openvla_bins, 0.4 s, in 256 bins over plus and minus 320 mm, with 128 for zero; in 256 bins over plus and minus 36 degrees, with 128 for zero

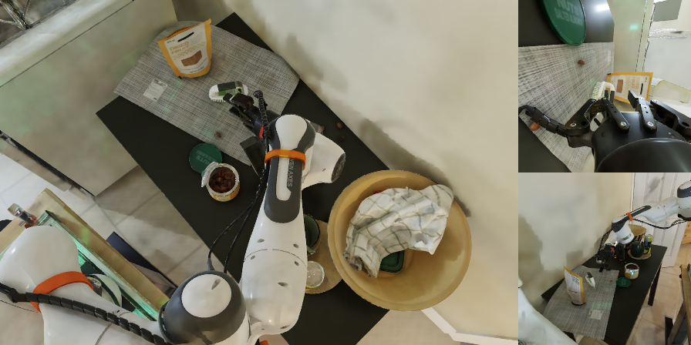R -72 -177 1121, -72 -48 50, -26 -48 -84, 48. Camera 1104, 0 -30 -95

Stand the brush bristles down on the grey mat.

128 124 116 128 128 128 138
